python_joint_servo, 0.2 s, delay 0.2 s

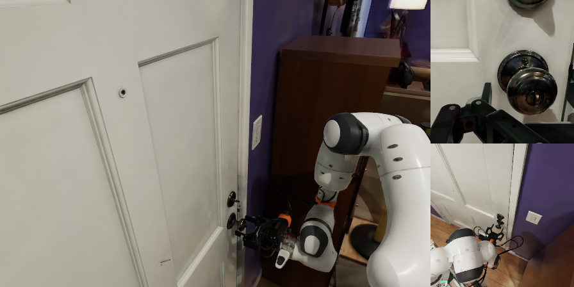R joints -37 49 11 -138 130 91 -9, 548 -21 -186, 94 35 0, 35 -94 -1, 84. Camera 21 501 623, 68 -53 -51, -63 -77 -3
arm.servo_j([-0.646, 0.860, 0.193, -2.406, 2.269, 1.596, -0.162])
arm.gripper.move(0.084)

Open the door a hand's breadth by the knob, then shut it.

arm.servo_j([-0.647, 0.850, 0.195, -2.412, 2.269, 1.601, -0.162])
arm.gripper.move(0.025)
